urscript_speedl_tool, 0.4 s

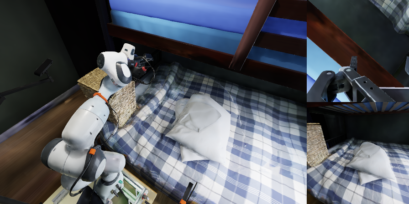R -34 480 819, 60 42 69, -73 63 25, 71. Camera 1258, 0 72 69, 100 0 0

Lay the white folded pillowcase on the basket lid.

speedl(in_tool([0.077, -0.019, 0.086, -0.06, 0.15, -0.18]), a=5)
rq_move(54)
